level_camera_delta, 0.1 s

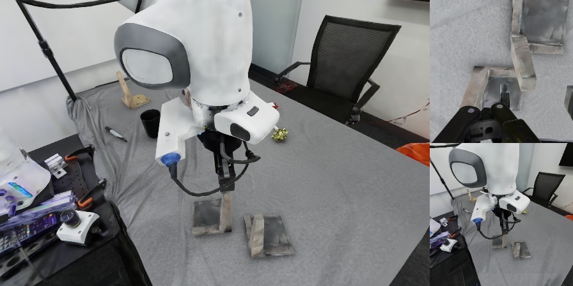R -4 375 297, 0 100 4, -8 -4 100, 56. Camera 611, -4 68 74, 100 6 0

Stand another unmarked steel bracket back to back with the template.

R499506499500500500501
